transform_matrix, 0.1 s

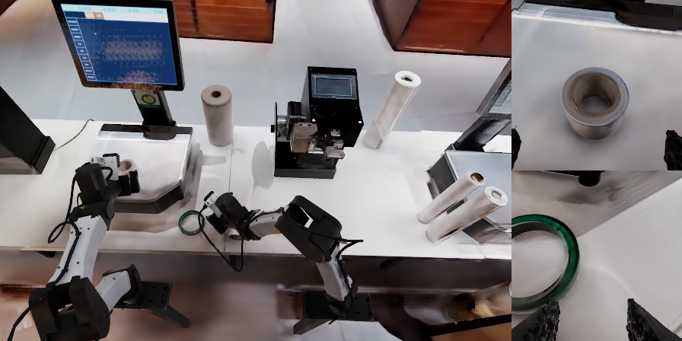R 279 107 51, 42 62 -67, 83 -56 0, 45. L 322 393 217, 83 14 -55, 16 -99 -1, 94. Camera -153 -41 1000, 55 0 -83, 5 -100 3
right matrix: 0.373 0.829 0.417 0.279 0.552 -0.560 0.618 0.107 0.745 0.000 -0.667 0.051; gripper: 0.045
left matrix: 0.539 0.163 0.826 0.322 0.082 -0.987 0.141 0.393 0.838 -0.009 -0.546 0.217; gripper: 0.094

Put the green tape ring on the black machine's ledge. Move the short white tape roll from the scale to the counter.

right matrix: 0.345 0.838 0.422 0.283 0.532 -0.545 0.647 0.120 0.773 0.002 -0.634 0.061
left matrix: 0.511 0.162 0.844 0.326 0.082 -0.987 0.140 0.393 0.856 -0.002 -0.517 0.223
